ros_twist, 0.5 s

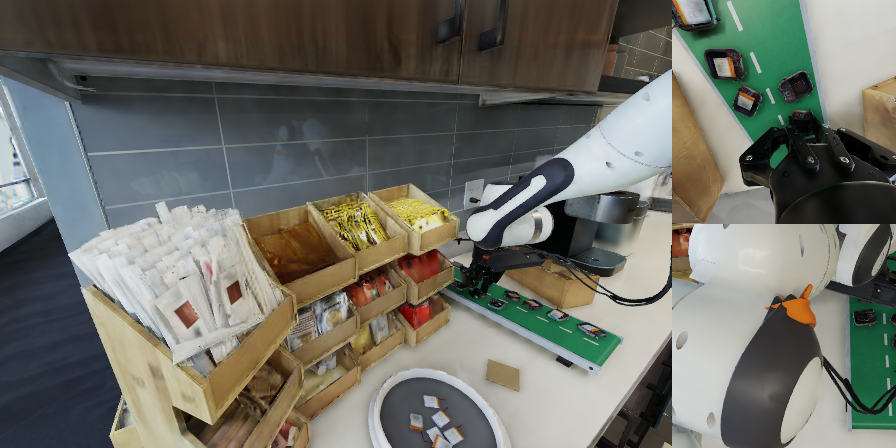R 551 -240 51, 10 -4 -99, 37 93 0, 36. Camera 167 491 528, 81 -49 -32, -53 -85 -4

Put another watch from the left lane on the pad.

twist: {linear: {x: -0.069, y: 0.073, z: 0.045}, angular: {x: -0.01, y: 0.04, z: 0.67}}
gripper: {position: 0.000}
